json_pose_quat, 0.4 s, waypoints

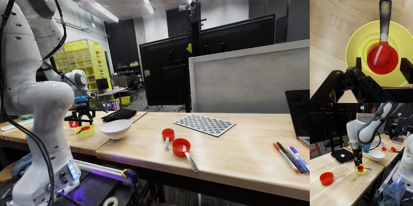R 311 190 61, -20 -10 -97, -40 92 -1, 64. Camera -275 -558 339, 90 38 -23, 36 -92 -13
{"arm": {"position": [0.311, 0.190, 0.061], "rotation": [0.110, 0.204, -0.972, 0.028], "gripper": 0.064}}

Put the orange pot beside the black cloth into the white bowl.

{"arm": {"position": [0.341, 0.234, 0.118], "rotation": [0.122, 0.204, -0.971, 0.028], "gripper": 0.042}}
